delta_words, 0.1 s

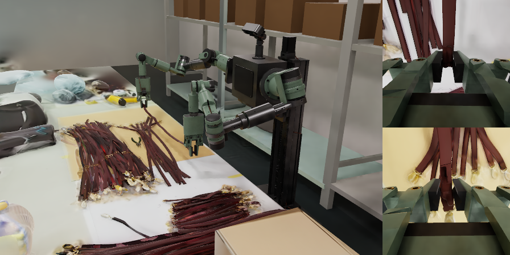R -329 729 2439, 0 100 -2, -97 -1 -25, 18. L 11 732 1644, 0 100 0, 95 0 31, 14. Camera 864, 0 34 94, 100 0 0

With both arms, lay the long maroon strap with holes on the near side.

R right 9 down 2 away 7 tipaway 0 close 18 L right 2 down 2 away 5 cw 1 close 14
